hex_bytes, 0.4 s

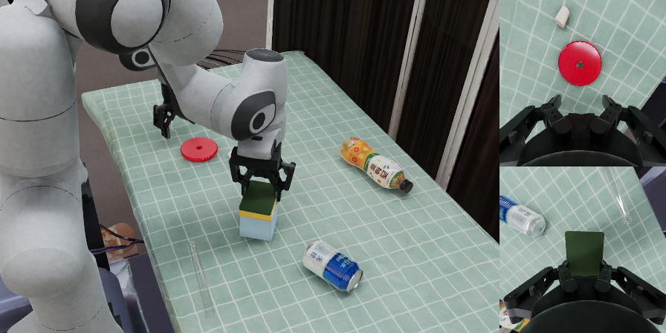R 26 804 891, -1 100 -2, -97 0 24, 55. L -184 856 1209, -1 100 1, -68 0 -73, 85. Camera 901, 0 63 77, 100 0 0

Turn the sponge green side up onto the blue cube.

8008008008127FA8098648058027EA7FB80B806000
